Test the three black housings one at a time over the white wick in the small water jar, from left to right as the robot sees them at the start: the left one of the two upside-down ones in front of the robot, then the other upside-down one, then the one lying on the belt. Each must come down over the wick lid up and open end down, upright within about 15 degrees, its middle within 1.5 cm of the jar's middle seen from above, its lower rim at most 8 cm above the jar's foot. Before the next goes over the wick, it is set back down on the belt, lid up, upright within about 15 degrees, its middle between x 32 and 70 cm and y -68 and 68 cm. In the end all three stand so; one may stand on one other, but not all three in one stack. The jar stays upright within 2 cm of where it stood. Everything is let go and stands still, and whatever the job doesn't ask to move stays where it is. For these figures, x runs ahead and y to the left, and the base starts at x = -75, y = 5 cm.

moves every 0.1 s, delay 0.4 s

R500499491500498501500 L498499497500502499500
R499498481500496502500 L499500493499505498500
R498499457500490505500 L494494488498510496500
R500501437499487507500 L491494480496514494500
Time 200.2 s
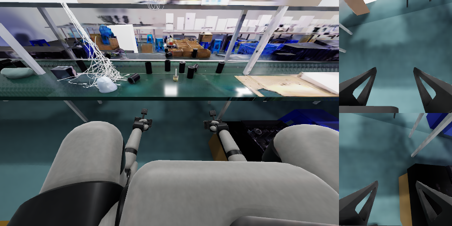C545 R592660381517568571598478497089e576604264 L449659387491567574598519495090e454604269

R503482442498484507500 L488482480495515494500
R498462458498482508500 L491472484495516494500
R497442482501483507500 L495465490497515494500
R497443491501485506500 L494466492497513495500
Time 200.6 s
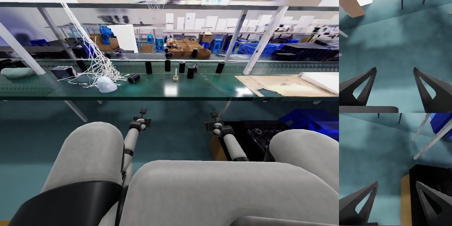C545 R590655369505566575598484508089e582604253 L447655385503567574598514483090e448602267

R496458492499488506500 L497474494497510496500
R497468492499491504500 L498478495497508497500
R497481494499494503500 L501485497498506497500
R498488496499496502500 L501490498499504498500
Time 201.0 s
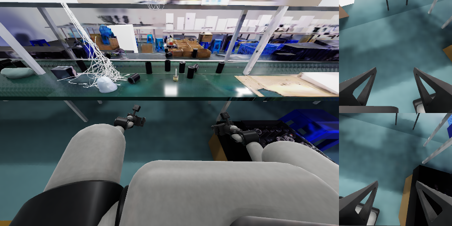C545 R590635359481564574595494530089e592600238 L443642380523570568593504464090e435597262

R498497496498498501500 L503496498499503499500
R499499498 L503499498
R499501498 L503501499
R500501498 L504500499
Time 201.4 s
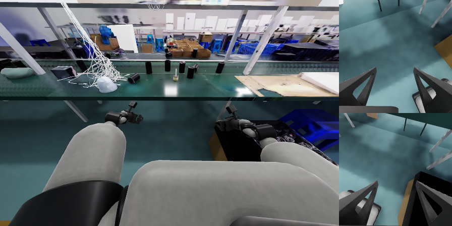C545 R589625357471563572592498538089e597596237 L442635379530571564590501457090e430593262

R499502498 L503500499
R499502498 L503501499
L503500499
hold
hold
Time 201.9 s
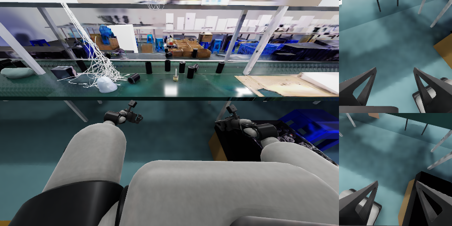C545 R589625357471564571592498539089e597596237 L442635379530571564590501456090e429592262

hold
R500493500e500493500 L501494500e501494500
R500486500e500486500 L500487500e501487500
R500480500e500480500 L500481500e500481500
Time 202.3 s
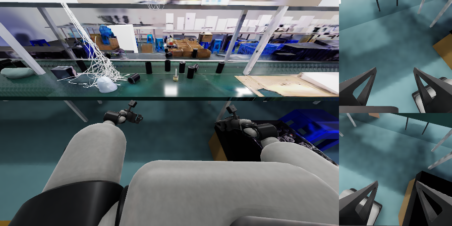C545 R589625357471564571592499539089e597595237 L442635379531571563590501456090e429591262

R500478500e500479500 L499479500e500479500
R500478500e500478500 L499478500e500479500
R502480501e498478500 L498479501e502478500
R502479501e497476499 L497478501e503476500
R501478501e498476500 L496477501e502477499
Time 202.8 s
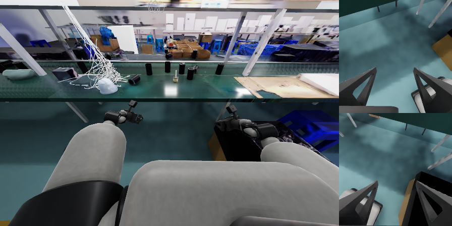C545 R587621356469564570591500541089e597592238 L441631377531571563590499456090e429589261

R500478501e499478500 L497480501e501478499
R500479501e499479500 L498481500e501479499
R502480501e498478500 L497481500e502479499
R502479501e497476499 L496479500e503477499
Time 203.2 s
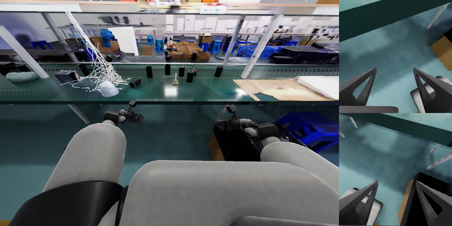C544 R586622357469564570591499542089e598594239 L440632376530571564590500457090e428590259

R501477501e498477500 L496478501e502477499
R501478501e498478500 L498479501e502478500
R502480501e497478499 L498482500e503479499
R502479501e497476499 L497479501e503476499
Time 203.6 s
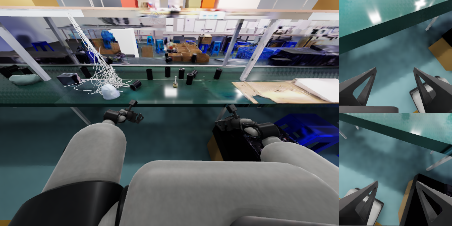C545 R585621356468564570591499542089e598593237 L439630375530571564590500457090e427589259

R501478501e498476500 L497478501e502476499
R501478501e499478500 L497480500e501478499
R501479501e499479500 L498481499e501479499
R502480501e498478500 L497482500e502479499
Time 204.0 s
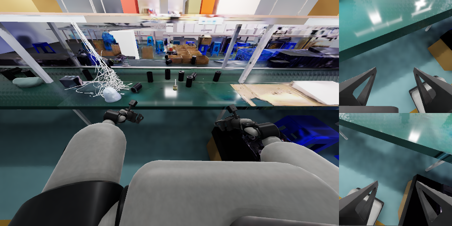C546 R588626352469564570591499541089e600598233 L443636372531571564590500456090e430594256

R502479501e497476499 L497479500e503477499
R501478501e498477500 L497478501e502477499
R501479501e498479500 L498480500e501478499
R502480501e497478499 L498482500e502479499
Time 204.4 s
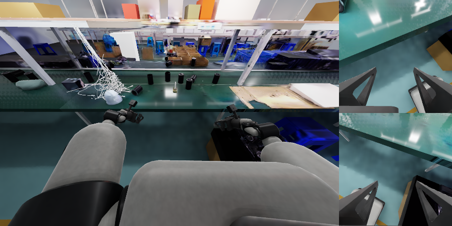C545 R591623352469564570591499542089e603595234 L445633372531571564590500456090e433591256

R502478501e497476499 L497479500e503476499
R500478501e498477500 L497478500e502477499
R500478501e498478500 L498480500e501479499
R502480501e498478500 L498482500e503479499
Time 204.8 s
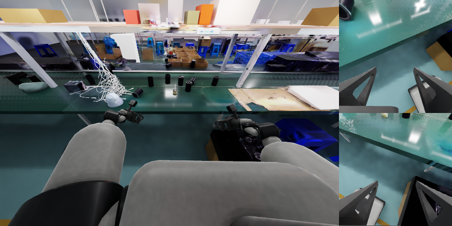C545 R589625352469564570591499541089e600597234 L443635373532571563590500456090e430594257

R502478501e497476499 L497480500e503476499
R501478501e498477500 L497479500e502477499
R500479501e498478500 L497480500e501478499
R502480501e498478500 L497482500e502479499
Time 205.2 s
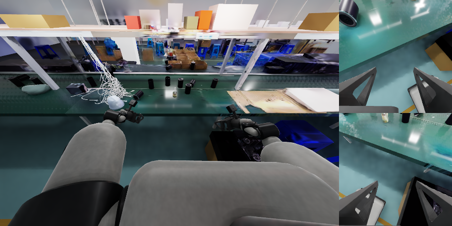C545 R586620355469564570591499541089e597593236 L441630376532571563589500455090e427589260

R502478501e498476500 L497480500e503477499
R501478501e498477500 L497478501e502477499
R500479501e498479500 L497480500e501478499
R500479501e498479500 L497481500e501479499
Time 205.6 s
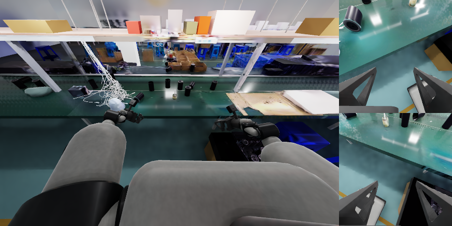C545 R590621357469564570591499542089e601593238 L444631377531571564590500456090e431589260

R501479501e499479500 L497481500e501479499
R501480501e499480500 L497482500e501481499
R502489501e498487499 L497491499e502487499
R502494501e497491499 L497494500e503491499
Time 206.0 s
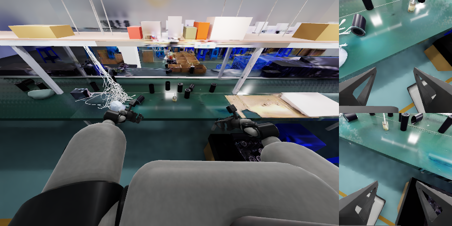C545 R588623356469564570591499542089e600595237 L442633376531571564590500457090e430592259

R501498501e497496500 L497498501e502496499
Re497498500 L497500501e502498499
Re497498500 L497501500e502499499
L497500500
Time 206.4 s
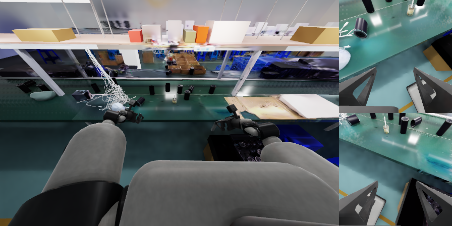C545 R588623355468564570591499542089e601595236 L443633374531571563590500457090e430592258

L497500500
hold
hold
B505500500
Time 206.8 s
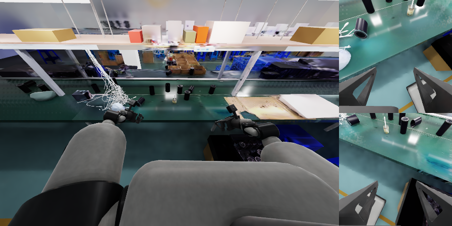C545 R588624355468564570591499542089e600596236 L443634374531571564590500457090e430592258

B510500500
B515500500
B518499500
B519499500
B520499500
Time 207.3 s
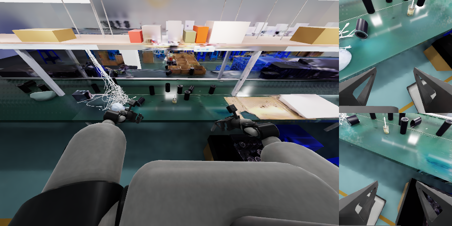C545 R588624355468564570591499542089e600596237 L442634375531571564590500457090e431592259

B520499500
B520499500
B519499500
B519499500
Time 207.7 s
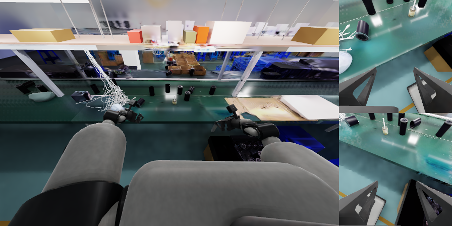C545 R584624356469564570591499541089e595596237 L438634376531571564590500456090e425593260

B519498500
B519498500
B520498500
B520498499
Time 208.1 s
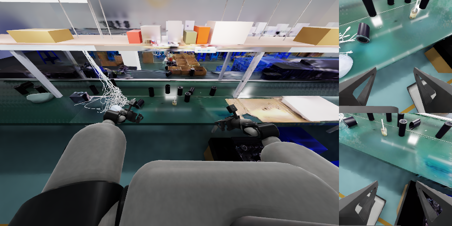C545 R588624356469564570591499541089e600596237 L443633377531571564590500456090e430592260

B520498500
B519498500
B519498500
B519498500
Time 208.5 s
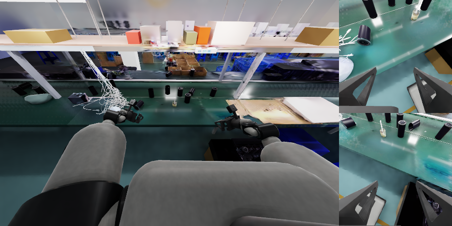C545 R588627354469564570591499541089e600599235 L442636374531571564590500456090e430595257

B519498500
B519498500
B519498500
B519498500
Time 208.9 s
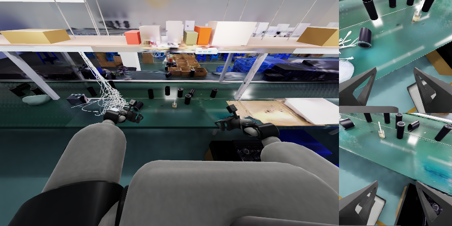C545 R585623357469564570591499541089e597595238 L439633377531571564590500456090e427592261

B520498500
B520498500
B520498500
B520498500
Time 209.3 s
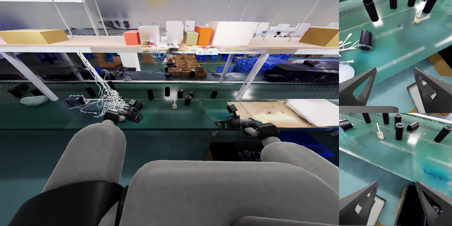C545 R590623353469564570591499541089e601595235 L445632375531571564590500456090e431591258

B519498500
B519498500
B519498500
B519498500
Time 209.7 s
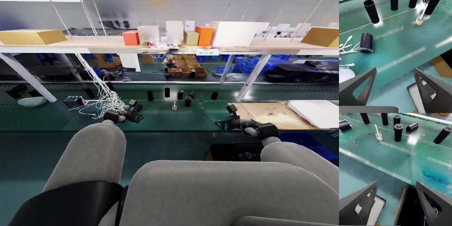C546 R586624357468564570591499542089e598596238 L440634375530571564590500457090e428593259

B519498500
B519498500
B519498500
B520498500
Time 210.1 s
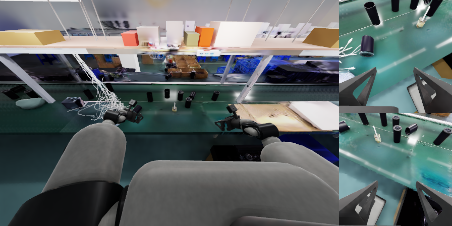C545 R592620354469564570591499541089e604592235 L446630374531571564590500457090e434588257

B520498500
B520498500
B520498500
B519498500
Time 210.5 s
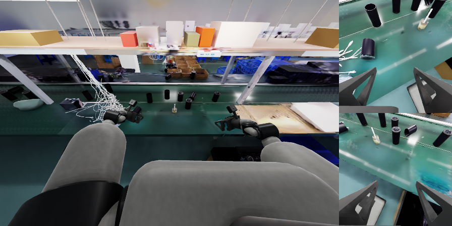C545 R590620359469564570591499542089e602591240 L444629378530571564590500457090e432588262

B519498500
B519498500
B519498500
B519498500
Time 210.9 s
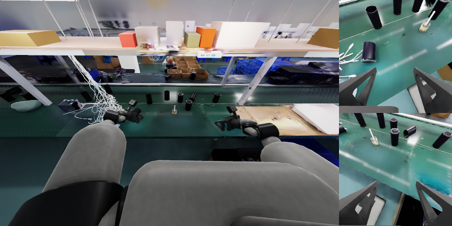C545 R586625354470564571592499540089e595596235 L440634376532571563589500455090e426593259

B519498500
B519498500
B520498500
B520498500
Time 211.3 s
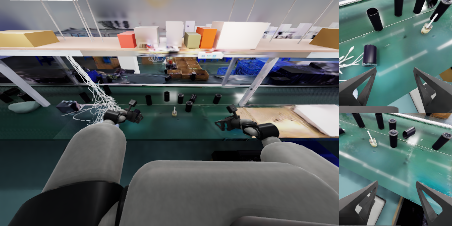C545 R587621354469564570591499541089e598593235 L441631374531571564590500456090e428589258

B520498500
B519498500
B519499500
B519499500
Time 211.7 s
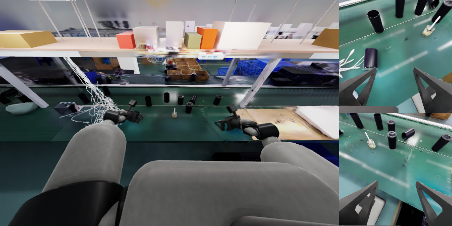C546 R589628352470564571592499539089e598600233 L444638375532571563589500455090e429596259

B519498500
B520498500
B520498500
B520498500
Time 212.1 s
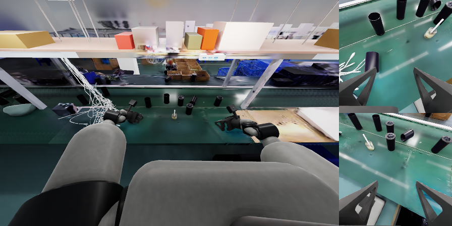C545 R587626356469564570591499541089e598598237 L441636376531571564590500456090e428594260

B519498500
B519498500
B519498500
B519498500
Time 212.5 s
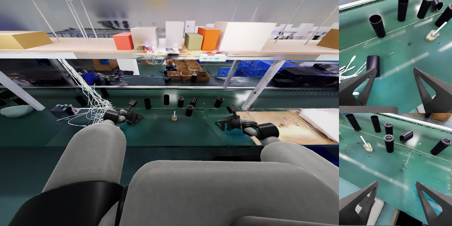C545 R587622358469564571592499540089e597594239 L441632379531571563590500455090e427590263

B519498500
B519498500
B520498500
B520498500
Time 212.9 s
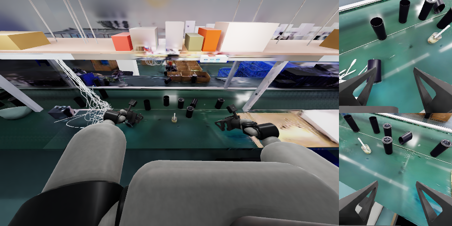C545 R588623361469564570591499541089e600595242 L442633381531571564590500456090e430591264

B520498500
B520498500
B519498500
B519498500
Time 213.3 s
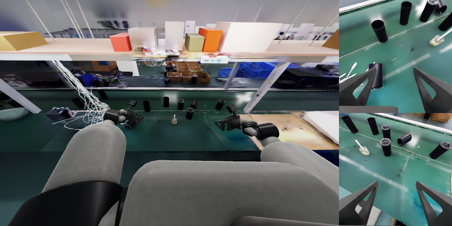C545 R588623358469564570591499541089e599595239 L443633379531571564590500456090e430591262

B519498500
B519498500
B519498500
B519498500
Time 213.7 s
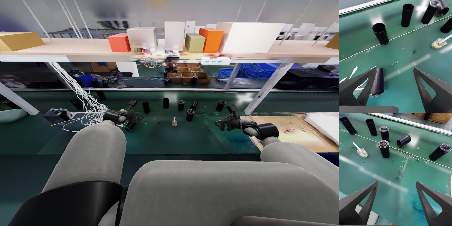C545 R590619358469564570591499541089e601591239 L444629378531571564590500456090e431587262

B519498500
B520498500
B520498500
B520498500
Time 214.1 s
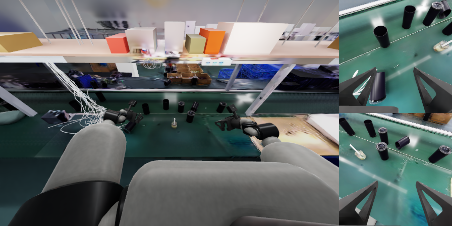C544 R590622358470564571592499540089e600594239 L444632379531571563589500455090e430590263

B519498500
B519498500
B519498500
B519498500
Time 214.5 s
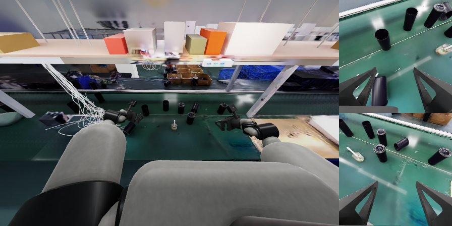C545 R591621358469564570591499542089e603593239 L445631378530571564590500457090e433589261

B520499500
B520499500
B520498500
B519498500
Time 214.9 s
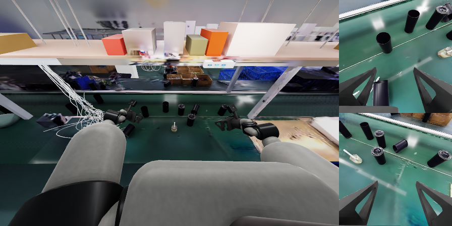C545 R587625360468564570591499542089e599597241 L440635378530571564591500458090e430593261

B519498500
B519498500
B519498500
B519498500
